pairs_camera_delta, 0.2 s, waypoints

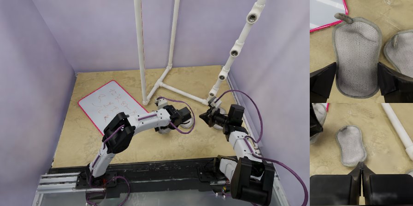R 254 69 907, -65 -34 68, 72 -57 40, 0. L 39 110 945, -29 -9 95, 90 -35 25, 77. Camera 915, -2 -56 -83

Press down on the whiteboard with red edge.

R: position x=-34 y=-1 z=+8 rotation rx=-5.7 ry=-3.3 rz=+2.6 | L: position x=-35 y=-11 z=-3 rotation rx=+0.2 ry=+2.6 rz=+2.5 grip=-41
